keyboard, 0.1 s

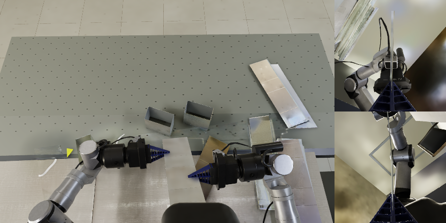R 73 891 222, -100 0 -10, 6 77 -64, 2. L -3 982 334, 99 0 10, -6 -79 60, 1. Camera 1174, 0 89 46, 100 0 0

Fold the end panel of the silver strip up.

R> x2 L> x1
